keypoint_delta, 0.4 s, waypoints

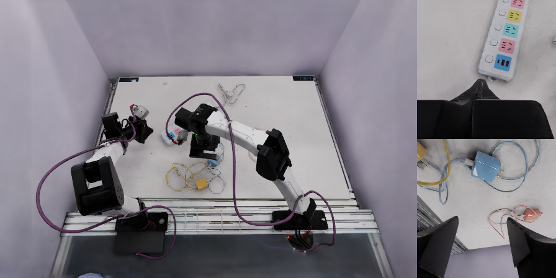R 9 820 437, 6 99 9, 13 -10 99, 69. L -269 829 546, 54 44 72, 80 -2 -59, 0. Camera 946, -2 86 51, 100 2 0

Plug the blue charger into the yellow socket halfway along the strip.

R493522505586491526437504489 L500500500
